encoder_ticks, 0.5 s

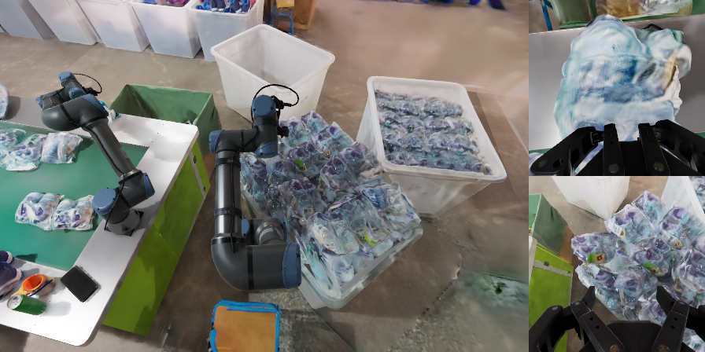R joints -73 -53 -112 -76 82 15, 372 -373 419, 49 0 -87, -3 -100 -1, 88. L joints -39 -140 -58 -73 90 54, 601 846 62, 1 -1 -100, -5 -100 1, 25. Camera -433 -527 1234, 57 13 -81, 23 -97 0
1213,1444,770,1183,2980,2222,88,1610,459,1392,1221,3069,2659,25

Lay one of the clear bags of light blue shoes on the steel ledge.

1213,1444,770,1183,2980,2222,88,1608,448,1380,1247,3072,2658,55
